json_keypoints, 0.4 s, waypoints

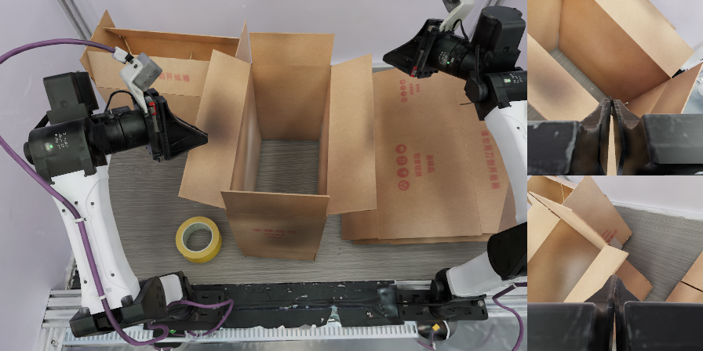R 425 -166 394, 72 65 -24, 51 -73 -46, 0. L 215 201 439, 44 -86 -27, -76 -52 40, 0. Camera -148 64 963, 47 4 -88, 0 -100 -5
{"right": {"points": [338.4, -243.9, 422.8, 419.8, -158.6, 398.3, 429.9, -173.2, 389.1]}, "left": {"points": [162.0, 303.4, 470.4, 207.6, 195.5, 442.5, 222.8, 205.9, 434.6]}}

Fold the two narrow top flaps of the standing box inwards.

{"right": {"points": [438.6, -192.0, 413.1, 511.5, -97.8, 395.3, 526.2, -111.3, 395.0]}, "left": {"points": [80.5, 233.3, 478.7, 96.7, 118.5, 446.2, 116.2, 123.0, 446.2]}}
